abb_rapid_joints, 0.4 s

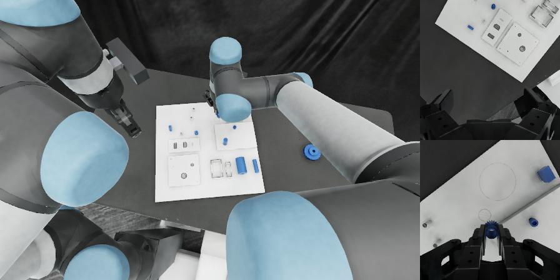R joints -163 -65 101 -126 -90 37, 526 58 86, -1 0 -100, -34 -94 0, 14. L joints -203 -116 115 -89 -89 17, 333 261 323, 0 2 -100, -64 -77 -2, 85. Camera 143 26 758, 37 7 -93, 18 -98 0
T_ROB_R: MoveAbsJ [-162.6,-64.9,101.4,-126.2,-90.0,37.3], vmax, fine, tool0;
T_ROB_R: g_MoveTo 14.1;
T_ROB_L: MoveAbsJ [-203.0,-116.5,115.2,-88.6,-88.9,16.8], vmax, fine, tool0;
T_ROB_L: g_MoveTo 85.0;

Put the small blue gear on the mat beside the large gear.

T_ROB_R: MoveAbsJ [-163.2,-66.1,102.1,-125.8,-90.0,36.6], vmax, fine, tool0;
T_ROB_R: g_MoveTo 0.0;
